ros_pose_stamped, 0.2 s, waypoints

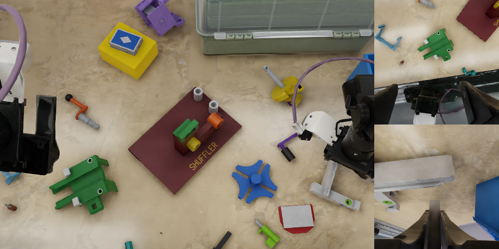R 221 -351 45, -3 -11 -99, 86 -51 3, 16. L 188 248 304, 49 -7 -87, -13 -99 0, 90. Camera 1 1 849, 38 1 -93, 0 -100 -1
right_pose: {position: {x: 0.2212, y: -0.3513, z: 0.0449}, orientation: {x: 0.869, y: 0.491, z: -0.042, w: 0.042}}
right_gripper: {position: 0.0159}
left_pose: {position: {x: 0.1884, y: 0.2481, z: 0.3038}, orientation: {x: 0.965, y: -0.063, z: 0.254, w: 0.018}}
left_gripper: {position: 0.0902}

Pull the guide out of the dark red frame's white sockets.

right_pose: {position: {x: 0.2083, y: -0.3536, z: 0.0471}, orientation: {x: 0.868, y: 0.492, z: -0.068, w: 0.033}}
right_gripper: {position: 0.0013}
left_pose: {position: {x: 0.1882, y: 0.2482, z: 0.3037}, orientation: {x: 0.965, y: -0.063, z: 0.254, w: 0.018}}
